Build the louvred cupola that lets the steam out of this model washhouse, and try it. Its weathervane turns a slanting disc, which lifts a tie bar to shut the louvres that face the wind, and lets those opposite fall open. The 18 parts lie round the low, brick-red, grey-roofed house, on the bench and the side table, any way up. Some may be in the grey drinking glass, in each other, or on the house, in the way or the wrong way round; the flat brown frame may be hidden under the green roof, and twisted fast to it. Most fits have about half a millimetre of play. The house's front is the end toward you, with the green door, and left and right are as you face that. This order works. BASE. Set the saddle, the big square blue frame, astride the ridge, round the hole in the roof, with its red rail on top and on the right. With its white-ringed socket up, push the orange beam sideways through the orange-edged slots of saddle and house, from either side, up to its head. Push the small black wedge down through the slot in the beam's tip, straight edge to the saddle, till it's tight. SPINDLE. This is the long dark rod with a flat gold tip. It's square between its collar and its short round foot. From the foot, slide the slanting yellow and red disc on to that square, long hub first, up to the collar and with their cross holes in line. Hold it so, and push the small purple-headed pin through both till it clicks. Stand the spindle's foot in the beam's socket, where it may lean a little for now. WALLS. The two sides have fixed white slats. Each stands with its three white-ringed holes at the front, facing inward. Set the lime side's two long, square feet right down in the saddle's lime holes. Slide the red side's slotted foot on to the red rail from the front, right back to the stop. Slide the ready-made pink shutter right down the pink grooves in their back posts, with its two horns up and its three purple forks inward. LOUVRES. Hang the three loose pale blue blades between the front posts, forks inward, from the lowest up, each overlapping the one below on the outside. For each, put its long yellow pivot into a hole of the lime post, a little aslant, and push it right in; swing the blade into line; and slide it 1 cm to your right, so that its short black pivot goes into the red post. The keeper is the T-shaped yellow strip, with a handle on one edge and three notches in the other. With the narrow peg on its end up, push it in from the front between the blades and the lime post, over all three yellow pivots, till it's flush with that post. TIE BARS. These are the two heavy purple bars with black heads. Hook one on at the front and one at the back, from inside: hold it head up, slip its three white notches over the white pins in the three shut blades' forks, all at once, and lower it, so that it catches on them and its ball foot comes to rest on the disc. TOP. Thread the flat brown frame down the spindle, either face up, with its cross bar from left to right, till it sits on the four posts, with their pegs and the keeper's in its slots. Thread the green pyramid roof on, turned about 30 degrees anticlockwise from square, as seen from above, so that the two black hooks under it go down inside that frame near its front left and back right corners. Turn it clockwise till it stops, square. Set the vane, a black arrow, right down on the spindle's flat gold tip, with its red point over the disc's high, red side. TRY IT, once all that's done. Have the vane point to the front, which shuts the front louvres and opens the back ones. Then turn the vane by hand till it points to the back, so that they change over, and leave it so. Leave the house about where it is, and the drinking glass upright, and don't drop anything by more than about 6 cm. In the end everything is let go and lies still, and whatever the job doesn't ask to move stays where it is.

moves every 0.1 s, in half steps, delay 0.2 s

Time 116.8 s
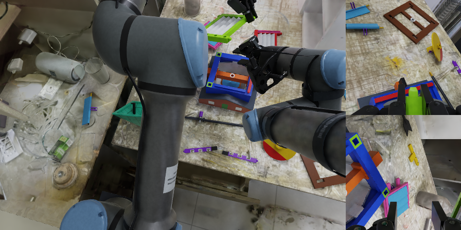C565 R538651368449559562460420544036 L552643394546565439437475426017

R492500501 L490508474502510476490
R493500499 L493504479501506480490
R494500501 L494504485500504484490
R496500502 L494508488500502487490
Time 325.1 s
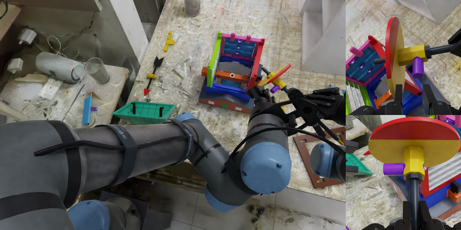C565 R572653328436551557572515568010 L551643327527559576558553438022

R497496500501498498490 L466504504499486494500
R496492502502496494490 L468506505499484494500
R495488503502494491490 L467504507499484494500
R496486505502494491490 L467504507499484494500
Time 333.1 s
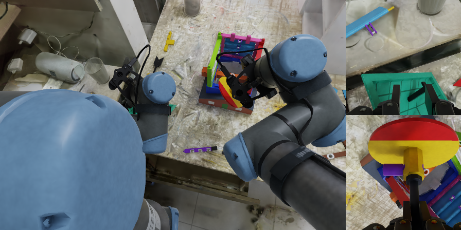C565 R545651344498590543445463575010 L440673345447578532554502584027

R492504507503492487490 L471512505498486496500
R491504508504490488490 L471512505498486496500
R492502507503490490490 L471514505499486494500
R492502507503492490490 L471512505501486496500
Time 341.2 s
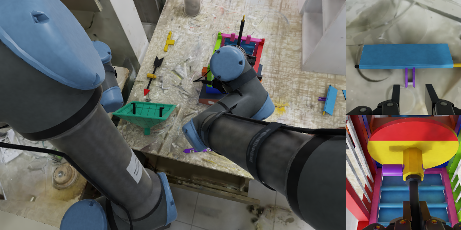C565 R541665378523575562406502533010 L402689351456590497493501600027

R502502507
R502502507
R502502507
R503502505
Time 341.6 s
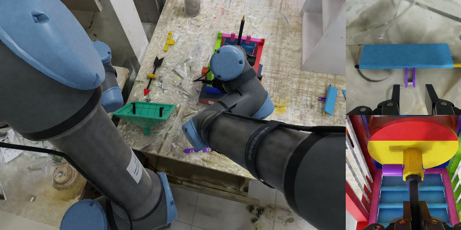C565 R541666379523575562406502533010 L402689351456590497493501600027

R503502505
R502502507
R501502506
R501500506
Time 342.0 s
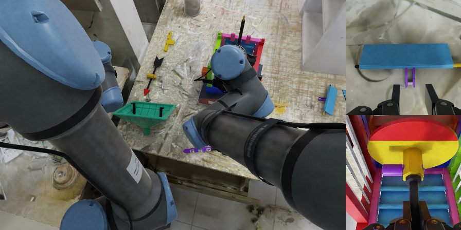C565 R541666379523575562406502533010 L402689351456590497493501600027

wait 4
R502502501
R500504500
R500506500
R500506500
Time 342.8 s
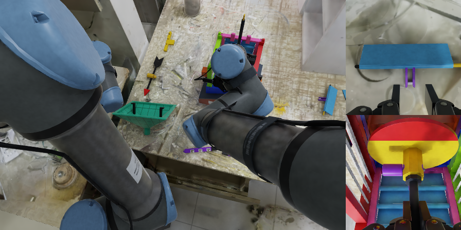C565 R541667380523575562406502533010 L402689351456590497493501600027

R500506500
R500506500
R501506498
R501506498
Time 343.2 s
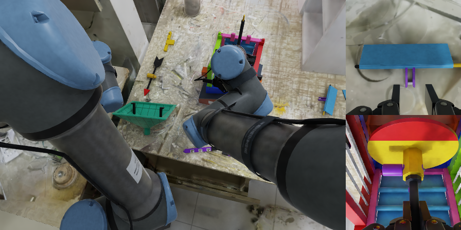C565 R541667380523575562406502533010 L402689351456590497493501600027

R501506498
R501508498
R501508498
R501508498
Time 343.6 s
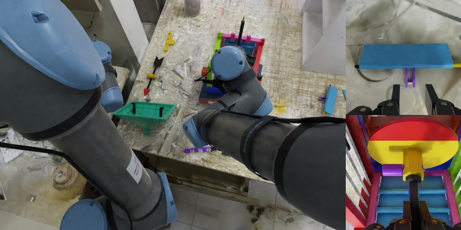C565 R541668380523575562406502533010 L402689351456590497493501600027

R501506498
R501506498
R501506498
R501508498
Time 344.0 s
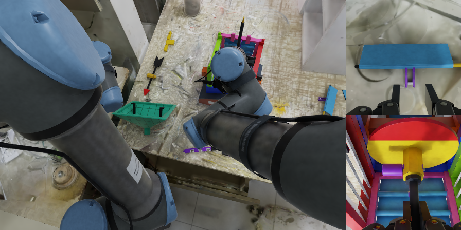C565 R541669380523575562406502533010 L402689351456590497493501600027

R501508498
R501508498
R501506498
R501506498
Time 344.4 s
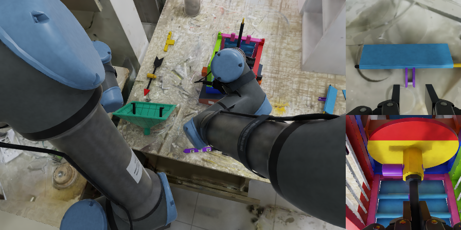C565 R541670380523575562406502533010 L402689351456590497493501600027

R501506498
R501508498
R501508498
R501508498
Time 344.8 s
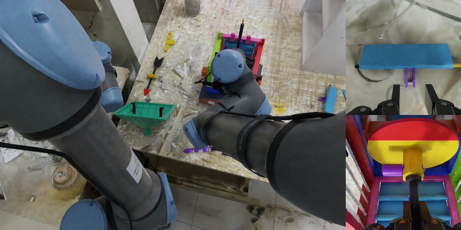C565 R541671380523575562406502533010 L402689351456590497493501600027

R501506498
R501506498
R501506498
R501508498
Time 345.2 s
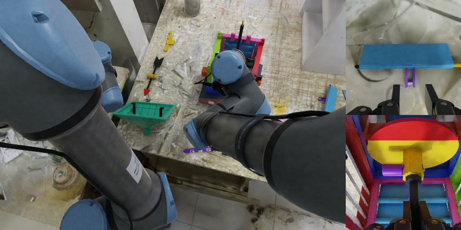C565 R541672380523575562406502533010 L402689351456590497493501600027

R501506498
R501506498
R501504498
R501504498
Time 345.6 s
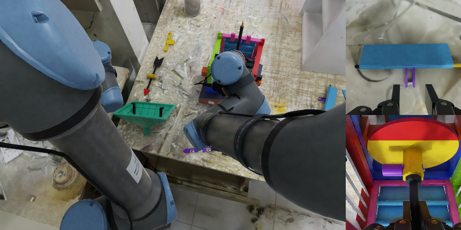C565 R541673380523575562406502533010 L402689351456590497493501600027

R501504498
R501506498
R501506498
R500500500
hold
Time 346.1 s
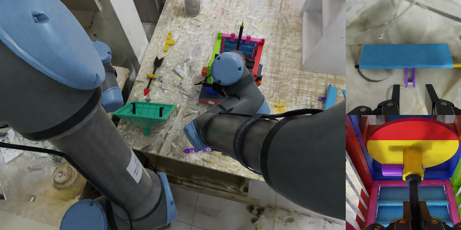C565 R541673380523575562406501533010 L402689351456590497493501600027

R500498500
hold
hold
hold
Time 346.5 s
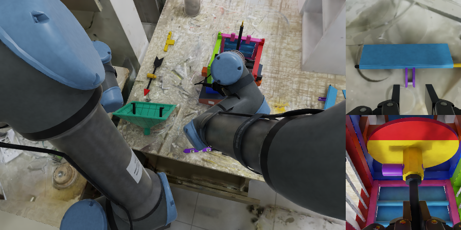C565 R541673380523575562406502533010 L402689351456590497493501600027

hold
R500498500502500501514
R500498500502500501512
R500498500502500501512
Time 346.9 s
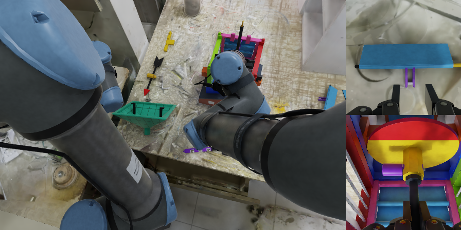C565 R541673380523575562406502533010 L402689351456590497493501600027

hold
hold
hold
hold
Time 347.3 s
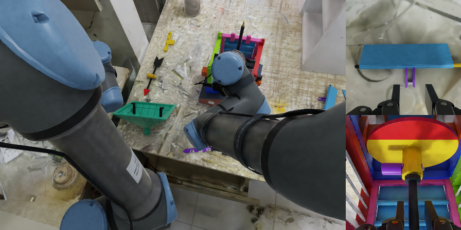C565 R541673380523575562406501533022 L402689351456590497493501600027

R498492493
R494484485
R490472477
R488468473
R488464470
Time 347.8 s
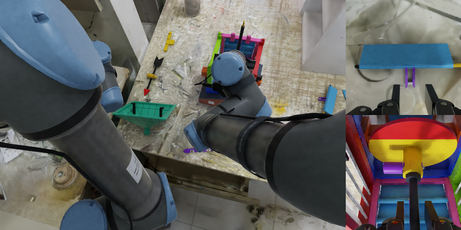C565 R541671378523575562406501533022 L402689351456590497493501600027

R487464469
R497466472499506502500
R510468475498510503500
R524478483497514508500
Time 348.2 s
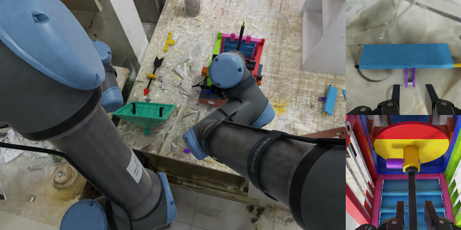C565 R539664373523575562406501534022 L402689351456590497493501600027

R527486488497514508500
R531492494495516509500
R529490495497514508500
R525490497498512509500
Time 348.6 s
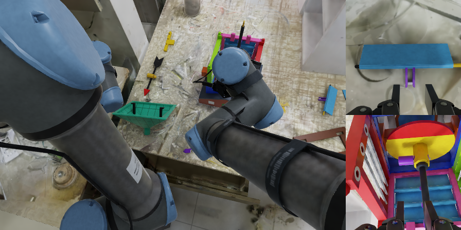C565 R544661370525578558410498543022 L402689351456590497493501600027

R527494496498512509500
R529498495497514508500
R532498495495516509500
R531498497495516509500
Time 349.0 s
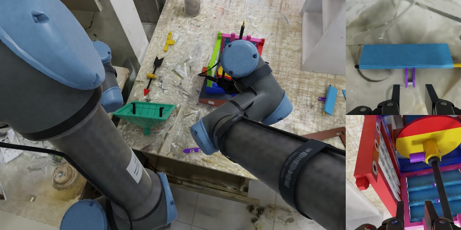C565 R549660369526580554414494550022 L402689351456590497493501600027

R530496498498516509500
R530498498498514509500
R531500497498514509500
R532500495495516509500
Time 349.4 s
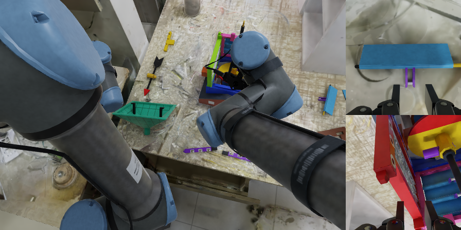C565 R555660368526583550419490558022 L402689351456590497493501600027

R531500497495516509500
R528500497497516508500
R528502497498514509500
R529504495498514509500
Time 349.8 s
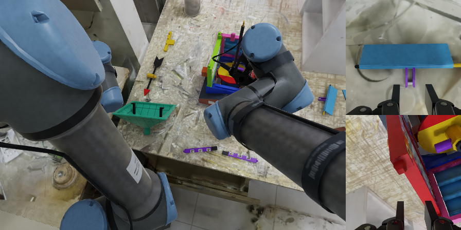C565 R561660367526585545426488566022 L402689351456590497493501600027

R531504497497514510500
R531504497495516509500
R531504497497516508500
R531506497497516508505
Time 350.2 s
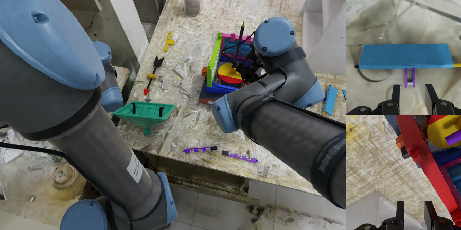C565 R566661366525588541434485573022 L402689351456590497493501600027

R529508495497514508505
R531508497495514509505
R531510497495514509500
R531510497497516510500
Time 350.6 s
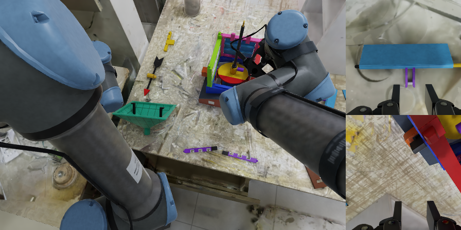C565 R572662365524590536442484580027 L402689351456590497493501600027

R517508498498510506500
R518508497499510504500
R521510499496510505500
R531514497497514508500
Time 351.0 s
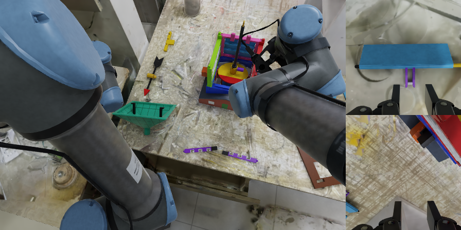C565 R576663364523591533448482584027 L402689351456590497493501600027

R528514497495514509500
R529514495497516508500
R520510498498510506500
R520510498498510506500
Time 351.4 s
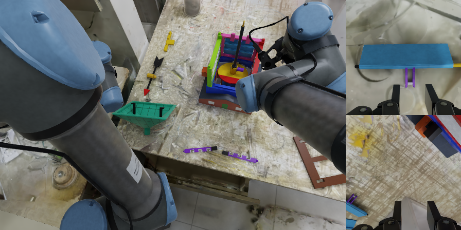C565 R582665364521593529457482589027 L402689351456590497493501600027

R522512497497510508500
R529516495497514508500
R528516497497514508500
R528516497497514508500
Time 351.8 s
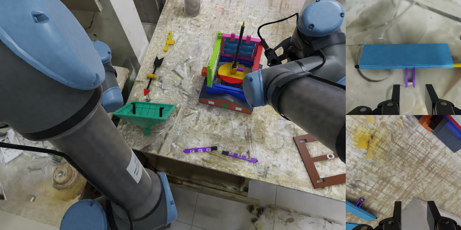C565 R586667363519595526464482592027 L402689351456590497493501600027

R522514497497512508500
R521514496498512506500
R522516497498512506500
R528520497497512508500
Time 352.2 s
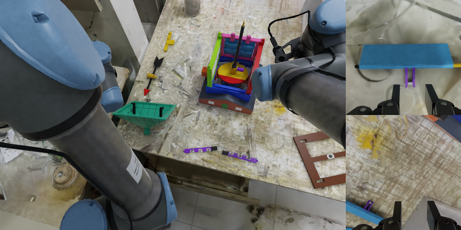C565 R590670362517596523473482594027 L402689351456590497493501600027

R528520497497512508500
R527518496497514508500
R522516497495512506500
R522518497495512506500
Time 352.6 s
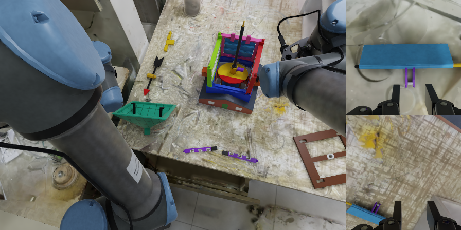C565 R596673361514597520481483597027 L402689351456590497493501600027

R522520497497512508500
R525520497498514506500
R527520498498512506500
R527520498497512508500
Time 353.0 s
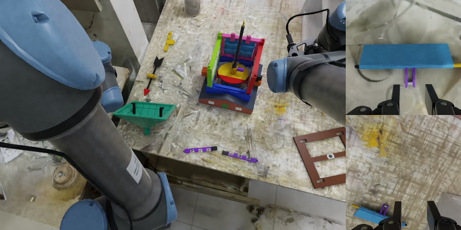C565 R600676360511598517490484598027 L402689351456590497493501600027

R525522497497512508500
R524520496497512508500
R524522496498512506500
R525522497497512508500
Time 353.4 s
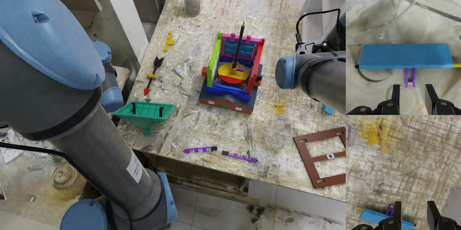C565 R604679360508599514498486599027 L402689351456590497493501600027

R524524499497512508500
R524522499497512508500
R524522496497512508500
R517516498499510504500
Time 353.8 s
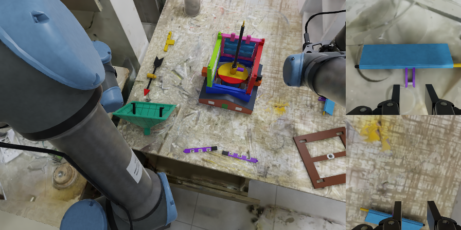C565 R609683359504599512506488599027 L402689351456590497493501600027

R517518498498508503500
R518520499498510506500
R524526496497512508500
R524524496497512508500
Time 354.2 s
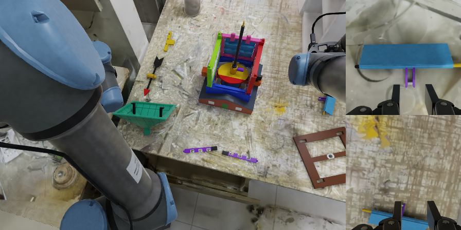C565 R613686359502599510513489599027 L402689351456590497493501600027

R522524497496510505500
R524524499498512506500
R520522498498510506500
R520522498498510506500
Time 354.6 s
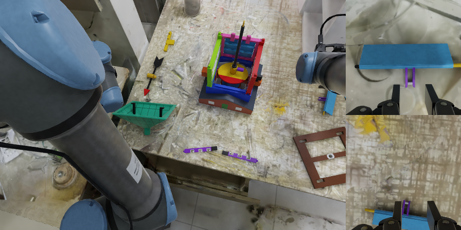C565 R617690358498600509520492598027 L402689351456590497493501600027

R520524498496508505500
R521526496498510506500
R520524498498510506500
R518522499498510506500
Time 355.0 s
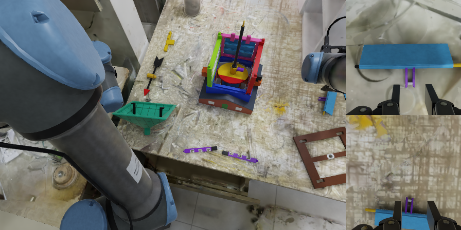C565 R621694357495600507526494596027 L402689351456590497493501600027

R517522498496508505500
R515520497496508505500
R512518497498508503500
R513516500499506504500
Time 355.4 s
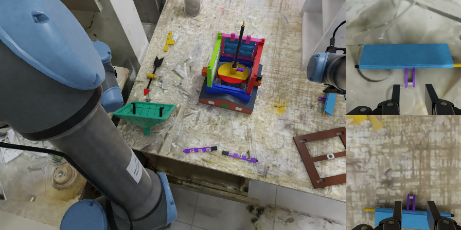C565 R624698357492600506532497595027 L402689351456590497493501600027

R507510501
R507510501499502502500
R506510499499504502500
R508514499
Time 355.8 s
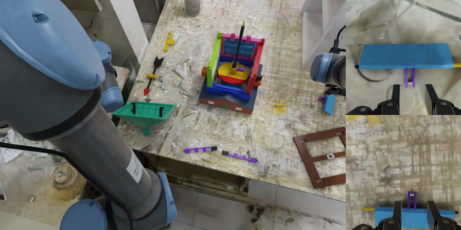C565 R625700357491599506535498594027 L402689351456590497493501600027

R508512499499504502500
R507510501499504502500
R507510501
R506510499
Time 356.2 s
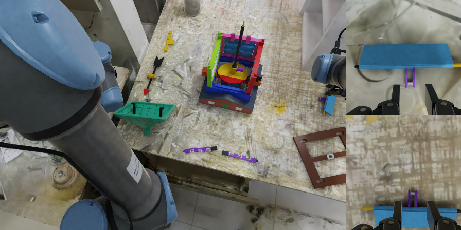C565 R627702357490599506537499593027 L402689351456590497493501600027

R506508499499502502500
R504506501
R503508500
R503508500499502502500
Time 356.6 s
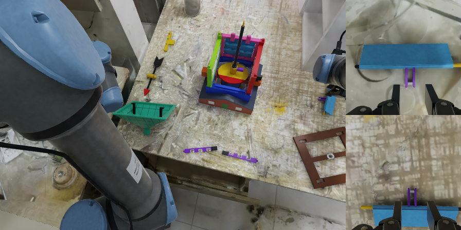C565 R628703356489599505538499592027 L402689351456590497493501600027

R504508501
R504506501
R503506500500502500500
R503506500
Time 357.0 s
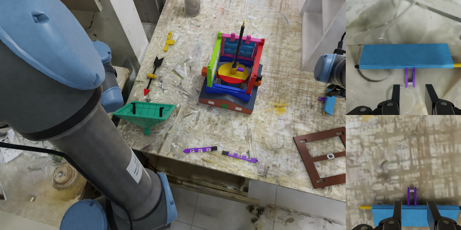C565 R628704356488599505539500592027 L402689351456590497493501600027

R503508500499504502500
R504508498
R504508498
R503506500
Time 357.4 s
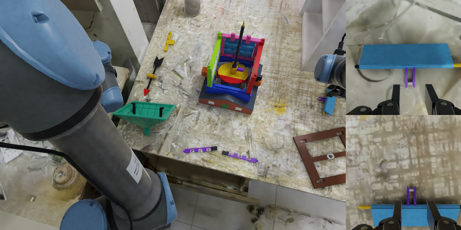C565 R629704356488599505541500591027 L402689351456590497493501600027

R503506500
R502504501
R502504501
hold
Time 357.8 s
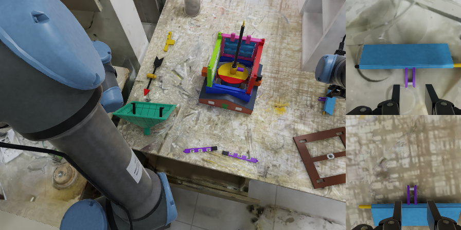C565 R629705356488599505541501591027 L402689351456590497493501600027

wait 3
R499508502 L497506500
R497516500 L494512501
R497522500 L493516499
R496522499 L491516498
R496524499 L491516498
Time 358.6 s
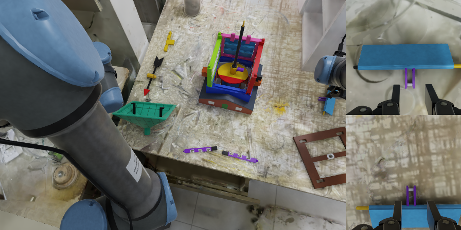C565 R629707356488599505541500591027 L402691352456590497493501600027

R494522501 L491516498
R494522501 L493516499
R497516500 L494514498
R497516500 L496512499
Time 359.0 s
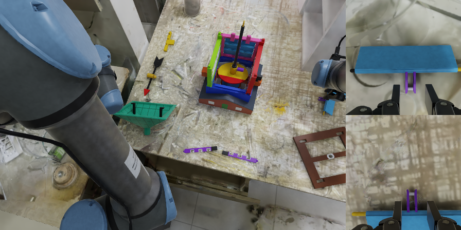C565 R629711357488599505541501591027 L400694351456590497493501600027

R497514500 L496510499
R497514500 L494510501
R497512500 L494510501
R497512500 L496508499
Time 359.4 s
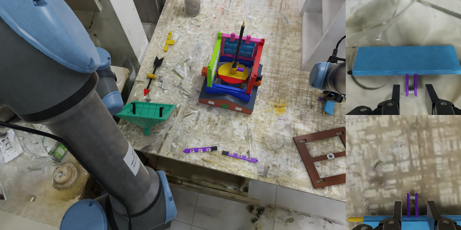C565 R629714357488599505541501591027 L400696351456590497493501600027

R497510500 L496506499
R497510500500502500500 L496506499
R497508500 L496508499
R497508500 L497506500
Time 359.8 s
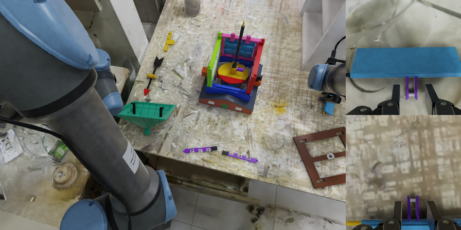C565 R628716357488599505541501591027 L399697351456590497493501600027

R496508499 L497506500
R497508500 L497504500
R497506500 L497504500
R498506499 L497504500
